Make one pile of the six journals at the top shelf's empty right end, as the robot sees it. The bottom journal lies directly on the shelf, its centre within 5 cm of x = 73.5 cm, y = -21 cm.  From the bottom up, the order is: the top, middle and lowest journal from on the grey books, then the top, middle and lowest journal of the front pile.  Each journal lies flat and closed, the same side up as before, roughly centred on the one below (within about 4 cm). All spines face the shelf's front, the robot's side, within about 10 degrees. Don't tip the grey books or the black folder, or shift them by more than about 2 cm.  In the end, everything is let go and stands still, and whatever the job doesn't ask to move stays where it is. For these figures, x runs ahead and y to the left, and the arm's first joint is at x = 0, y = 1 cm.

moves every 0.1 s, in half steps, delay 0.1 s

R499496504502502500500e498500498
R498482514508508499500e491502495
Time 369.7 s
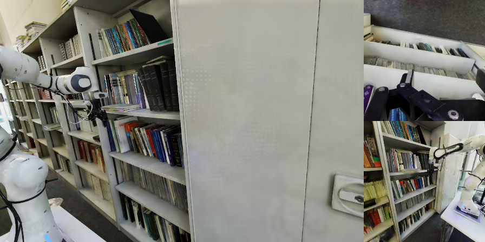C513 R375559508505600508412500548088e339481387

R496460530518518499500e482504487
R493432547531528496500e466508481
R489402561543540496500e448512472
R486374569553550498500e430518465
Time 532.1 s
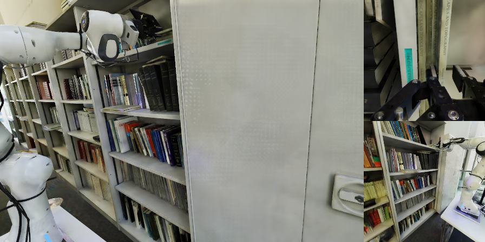C513 R481439490570499571499400500029e356481381

R508504499
R506504499
R504504501
hold
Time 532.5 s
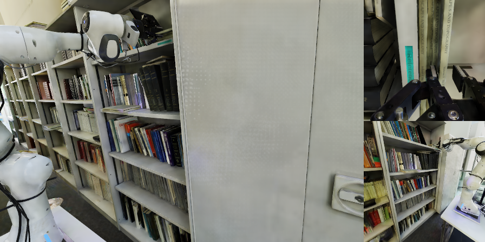C513 R482439490571500570499400500029e356481382

hold
R482498483
R465496462
R445500445
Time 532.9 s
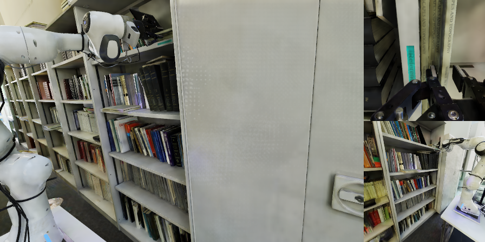C513 R482439489572499569500400500029e354481382

R429508435
R408518452498490500500
R395528474498486502500
R387540499496482501500
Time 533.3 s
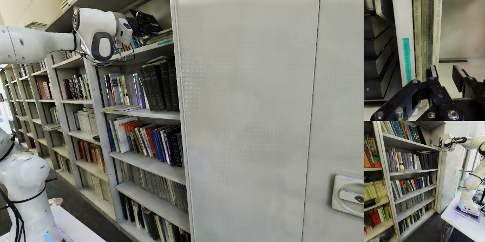C513 R475437483572498570499400498029e349482376

R385548513496480501500
R388552520496482501500
R394556521496484501500e453522449
R398558521496488501500
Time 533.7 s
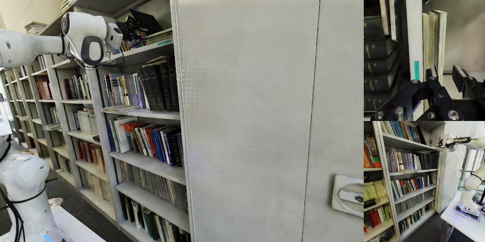C513 R461442488566500575500400500029e343484370

R400560522498490502500
R426548509496494499500
R430552510
R430558510
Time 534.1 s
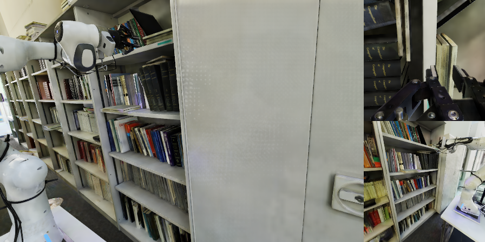C513 R450448493563501578500400501029e338485369

R421564517
R434552508
R434554508
R432556508500500502500
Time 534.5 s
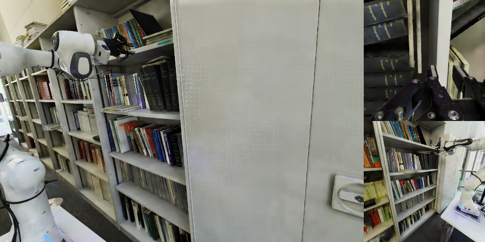C513 R442456498563502578501400502029e333486370

R423562513
R436548507
R434550506500502500500
R432552506
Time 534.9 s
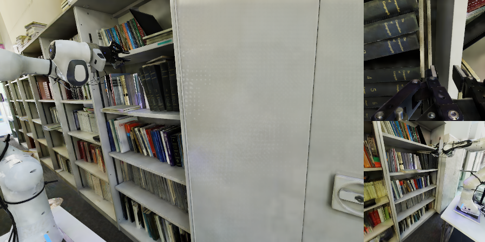C513 R434463502563503578502400502029e327487371

R424558511
R437548503
R437548503498502500500
R435550504
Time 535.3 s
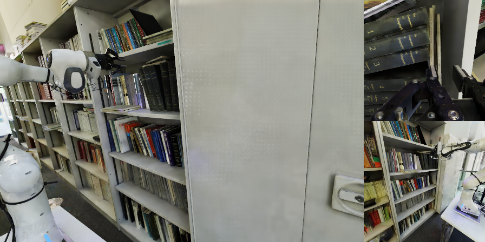C513 R425470507563503578502400503029e321488374

R426554509
R439542503
R437546503
R437546503500504498500
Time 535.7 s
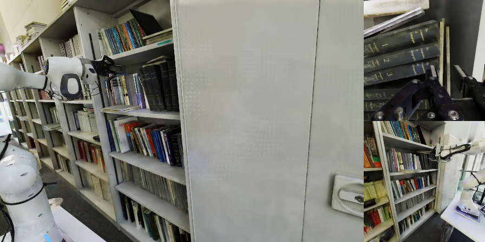C513 R417477511563505578503400503029e315490377

R428554510
R441540501
R439542501498504498500
R439544501
